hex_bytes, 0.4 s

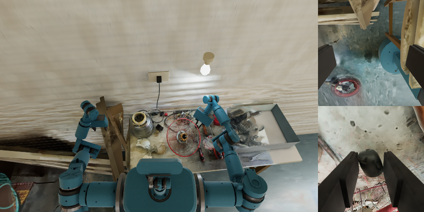R 290 1361 729, -30 93 -21, 76 10 -64, 26. L -421 1192 620, 2 100 1, 100 -2 -1, 72. Camera 1405, -1 83 56, 100 1 0

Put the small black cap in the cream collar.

66F72E40588895D566B40800800800800800800000
